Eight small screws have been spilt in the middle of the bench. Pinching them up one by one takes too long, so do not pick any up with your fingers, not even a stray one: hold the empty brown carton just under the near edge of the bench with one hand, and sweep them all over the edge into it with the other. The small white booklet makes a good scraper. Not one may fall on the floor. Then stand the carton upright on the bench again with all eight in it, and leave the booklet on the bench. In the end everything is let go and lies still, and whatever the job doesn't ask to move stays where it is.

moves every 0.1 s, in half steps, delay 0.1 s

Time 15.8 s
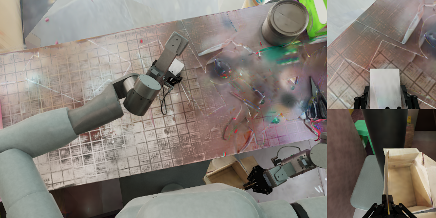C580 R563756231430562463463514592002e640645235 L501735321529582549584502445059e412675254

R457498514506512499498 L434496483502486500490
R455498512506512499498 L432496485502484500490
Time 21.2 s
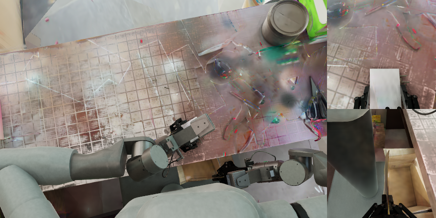C580 R540756238426567488485500599002e640650238 L523738271550581530546505411059e412685246

L536500438500536502490e513464541
L529500442502536502490
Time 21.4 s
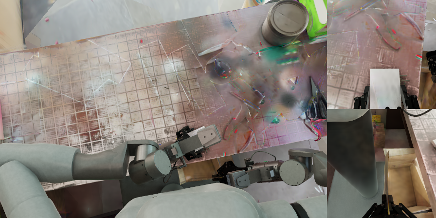C580 R540756238426567488485500599002e640650238 L527738265553581524535505406059e413682250

L522500449500528500490
L513502462500522500490
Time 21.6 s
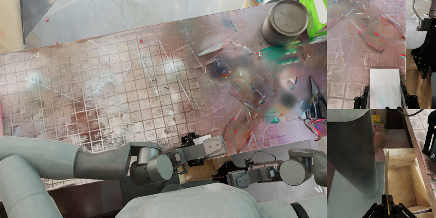C580 R540756238426567488485500599002e640650238 L529738260555581518524505403059e414680252

L510502469500518500490e510472524
L509502473500514502490e511472527
